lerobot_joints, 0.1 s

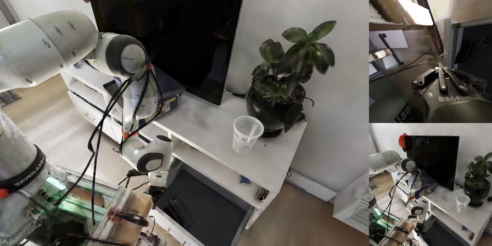R joints -22 82 -13 -115 3 169 83, 153 -237 302, -50 3 -86, 79 -38 -48, 0. Camera -113 -480 1203, 65 22 -72, 32 -95 0
{"j1.pos": -21.9, "j2.pos": 81.7, "j3.pos": -12.7, "j4.pos": -114.7, "j5.pos": 3.0, "j6.pos": 168.6, "j7.pos": 83.1, "grip.pos": 0}

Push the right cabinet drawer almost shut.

{"j1.pos": -23.7, "j2.pos": 87.3, "j3.pos": -12.5, "j4.pos": -112.6, "j5.pos": 0.9, "j6.pos": 175.6, "j7.pos": 79.6, "grip.pos": 0}
